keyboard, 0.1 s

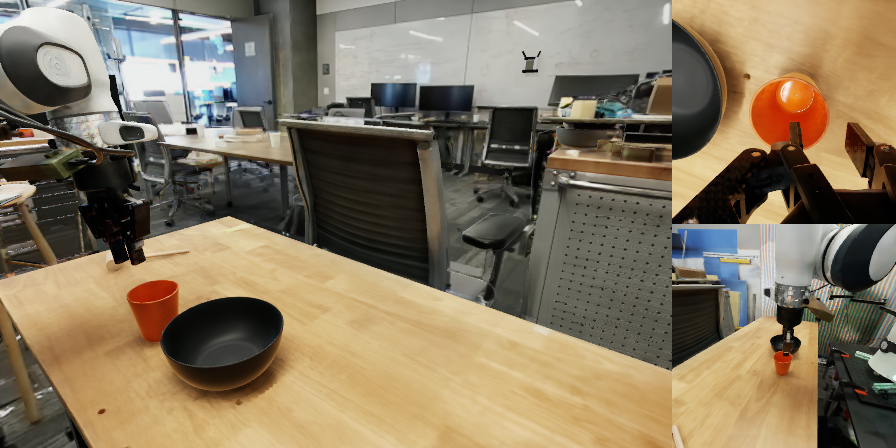R -332 248 549, 14 99 -6, -89 15 42, 34. Camera 389, 0 33 94, 100 0 0

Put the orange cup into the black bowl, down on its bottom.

> a1 f2 w1 x1
